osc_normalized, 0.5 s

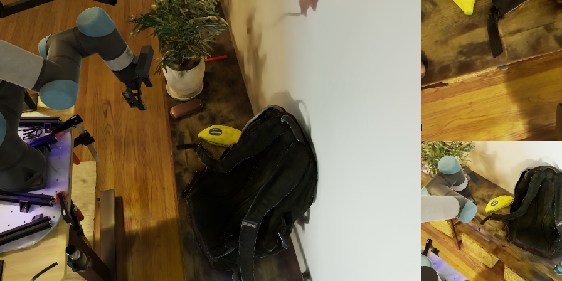R 409 116 598, 27 -1 -96, -30 -95 -7, 85. Camera 469 -583 1333, 11 56 -82, 98 -20 0

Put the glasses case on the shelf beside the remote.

[0.065, 0.089, -0.151, -0.024, -0.063, 0.081, -1.00]
